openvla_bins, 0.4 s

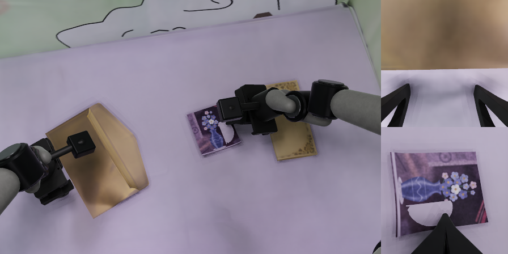R 87 -10 1163, -60 30 74, -23 -95 20, 0. L -275 106 1118, 9 32 94, 50 80 -33, 70. Camera 1092, 0 -37 -93

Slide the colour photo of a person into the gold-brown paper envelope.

121 106 135 130 123 118 0 136 124 125 128 126 124 201
